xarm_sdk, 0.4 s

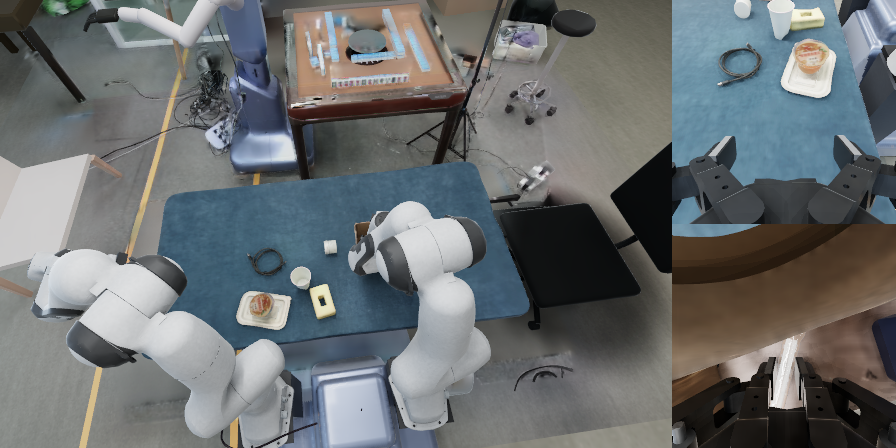R 477 -189 29, 22 0 -98, -38 -92 -8, 18. L 348 547 197, 1 -71 -71, -100 -2 0, 85. Camera -101 -3 1233, 50 -3 -86, -11 -99 -3
right.set_servo_cartesian([476.5, -189.2, 29.5, -175.4, -11.6, -23.2])
right.set_gripper_position(180)
left.set_servo_cartesian([348.1, 547.2, 196.6, 179.7, -45.1, -88.5])
left.set_gripper_position(848)

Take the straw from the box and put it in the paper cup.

right.set_servo_cartesian([477.8, -189.7, 28.4, -174.9, -11.4, -29.4])
left.set_servo_cartesian([348.1, 547.2, 196.5, 179.9, -45.1, -88.7])
left.set_gripper_position(850)
